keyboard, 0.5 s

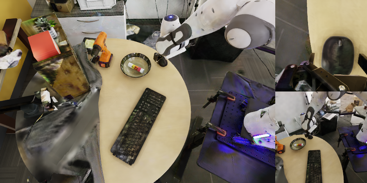R 176 896 699, 3 100 -1, -89 2 -46, 85. Camera 915, 0 89 46, 100 0 0

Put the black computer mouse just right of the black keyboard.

> f1
